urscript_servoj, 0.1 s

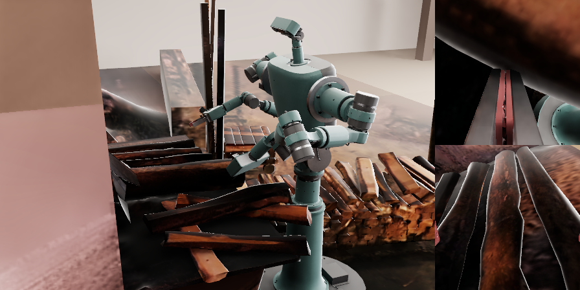R joints 72 -97 73 143 -21 -48 -156, 314 -416 126, 93 0 -37, -11 -95 -29, 86. L joints -24 66 42 -134 -18 37 -85, 311 67 65, 27 -61 -74, -91 -41 0, 0. Camera 961 1676 823, -32 -88 -34, -94 34 0
servoj([1.2616, -1.6950, 1.2749, 2.4933, -0.3727, -0.8294, -2.7244]) # right
rq_move(0) # right
servoj([-0.4126, 1.1562, 0.7277, -2.3445, -0.3142, 0.6484, -1.4794]) # left
rq_move(255) # left

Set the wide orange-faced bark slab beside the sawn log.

servoj([-0.5298, 1.0763, 0.7438, -2.4245, -0.3789, 0.5980, -1.4450]) # left
